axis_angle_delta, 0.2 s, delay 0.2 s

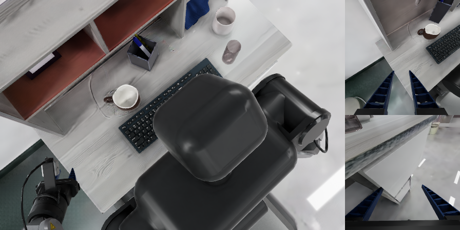R 80 -392 -99, 56 -61 -56, -77 -63 -8, 101. L 284 321 199, 51 -36 -79, -57 -82 0, 38. Camera 48 69 1246, 14 -12 -98, -66 -75 0

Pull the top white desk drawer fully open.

right position: -7.6 -0.4 0.3; rotation: 0.56 0.83 0.02 8.7
left position: 0.0 0.0 0.0; gripper: 3.8
